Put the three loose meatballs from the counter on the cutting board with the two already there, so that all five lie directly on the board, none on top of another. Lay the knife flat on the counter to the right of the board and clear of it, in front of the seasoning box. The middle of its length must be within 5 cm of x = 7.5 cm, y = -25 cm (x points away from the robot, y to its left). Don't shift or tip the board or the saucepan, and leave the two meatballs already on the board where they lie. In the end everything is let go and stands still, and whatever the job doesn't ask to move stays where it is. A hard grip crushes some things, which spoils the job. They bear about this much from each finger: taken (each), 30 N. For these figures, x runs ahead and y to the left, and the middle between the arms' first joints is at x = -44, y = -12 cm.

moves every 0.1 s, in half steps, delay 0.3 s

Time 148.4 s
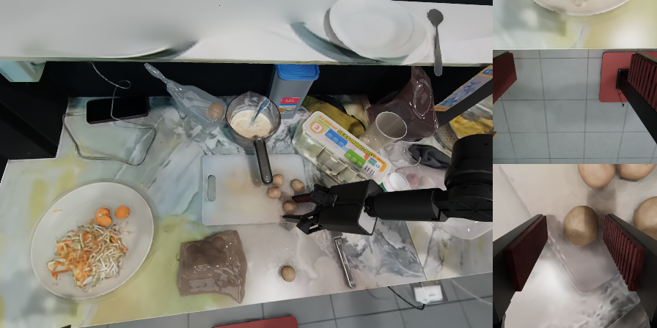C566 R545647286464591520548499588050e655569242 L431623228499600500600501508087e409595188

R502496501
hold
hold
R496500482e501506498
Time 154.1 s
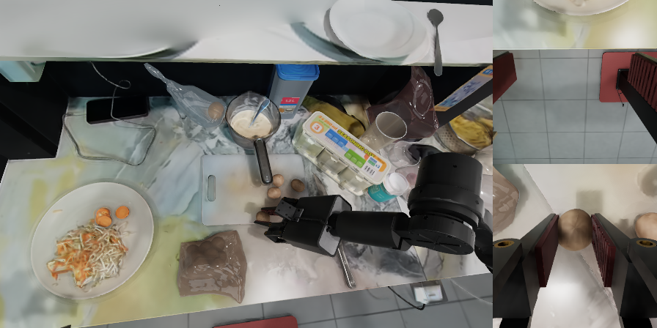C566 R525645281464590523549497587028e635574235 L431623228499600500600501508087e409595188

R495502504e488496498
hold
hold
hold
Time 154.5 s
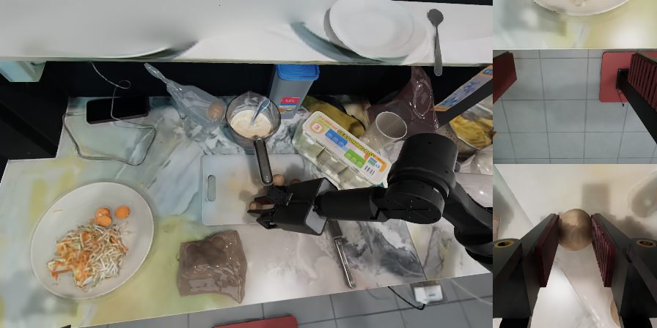C566 R521646286464591521549499587028e628572234 L431623228499600500600501508087e409595188

hold
R500508500
R500516500
R500518500
R500512500
R500510500
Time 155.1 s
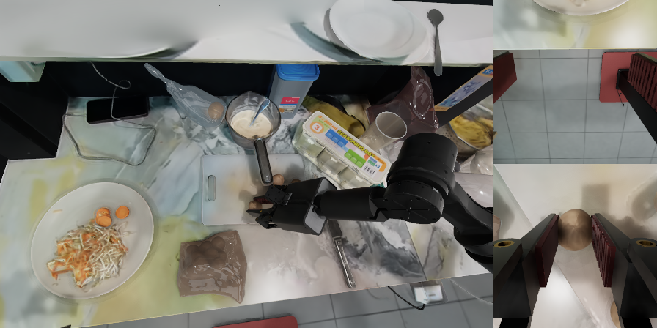C566 R521646287463590521549499587028e628572234 L431623228499600500600501508087e409595188

R498510499
R501508498500500500515
R500504500500500500515
R500500500500500500515
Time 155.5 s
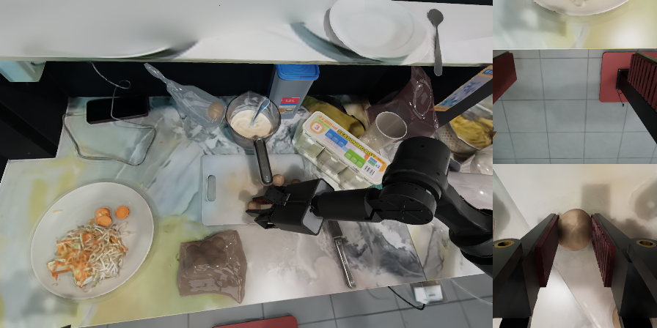C566 R520648287463590521549499587028e628573233 L431623228499600500600501508087e409595188

R500496500500500500507
R504486497500500500509
R506476497500500500507
R507472495500500500505
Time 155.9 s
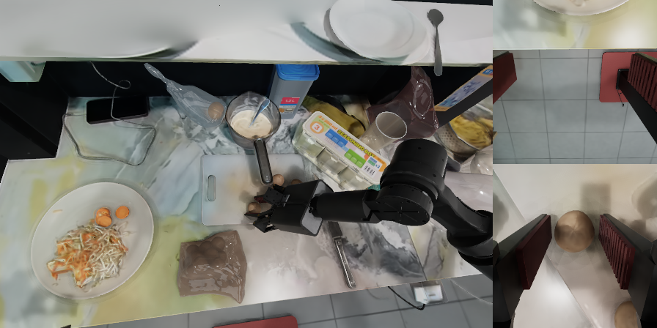C566 R521649287463591521549499587043e628573233 L431623228499600500600501508087e409595188

R511474497
R504484500
R502496501
hold
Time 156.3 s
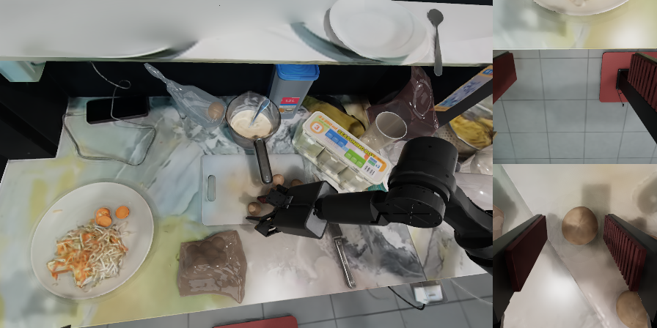C566 R522646285464591521549500587050e629573234 L431623228499600500600501508087e409595188

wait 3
R498488490e501496503
R493458467e506492505
R495432436499498502500e514488512
R502418415e524486515
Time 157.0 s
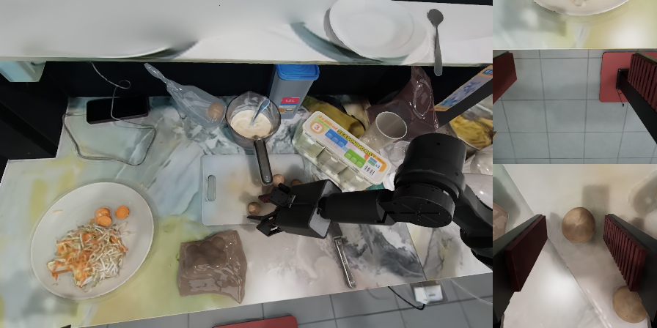C566 R522644284464591521549500587050e630572235 L431623228499600500600501508087e409595188

R517424407e524486515
R522440419504498497500e520486513
R522464446e513490509
R509484478e507496504
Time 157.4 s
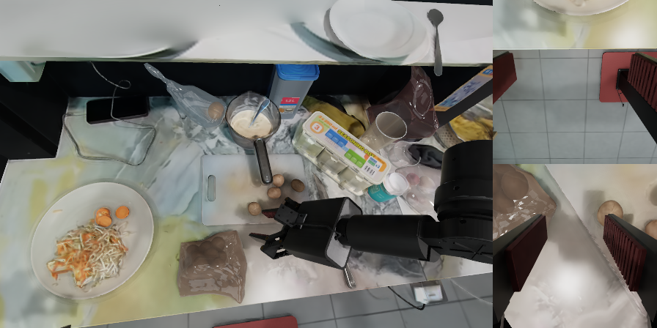C566 R523629268463591520549501587050e633570237 L431623228499600500600501508087e409595188

R502496496
hold
hold
hold
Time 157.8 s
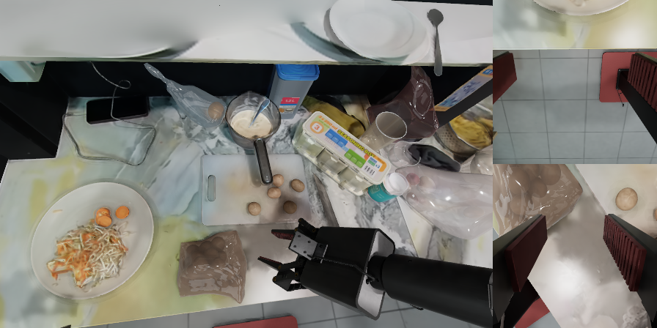C566 R525624261463591521548499588050e635568238 L431623228499600500600501508087e409595188

hold
hold
hold
hold
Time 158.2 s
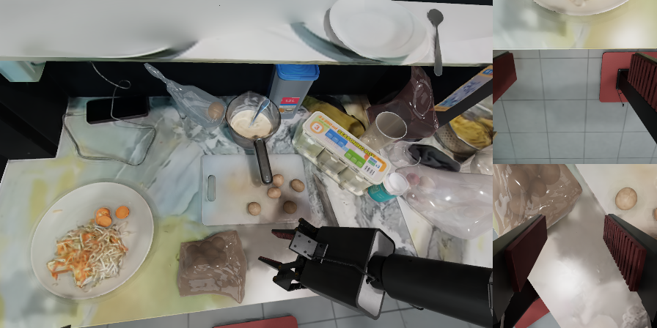C566 R525624261463591521548499588050e635568238 L431623228499600500600501508087e409595188

hold
hold
hold
hold
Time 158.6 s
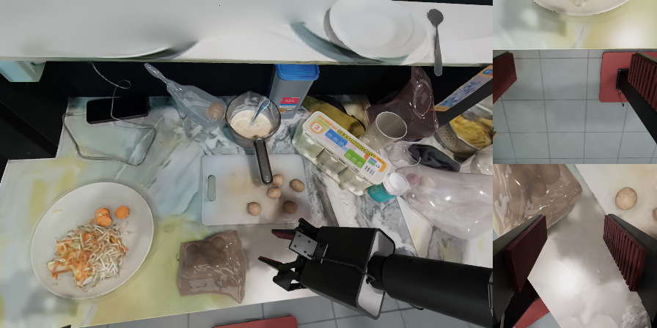C566 R525624261463591521548499588050e635568238 L431623228499600500600501508087e409595188

hold
hold
hold
hold
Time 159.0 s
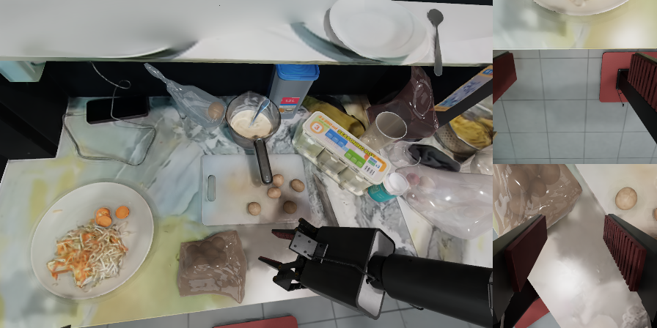C566 R525624261463591521548499588050e635568238 L431623228499600500600501508087e409595188

done
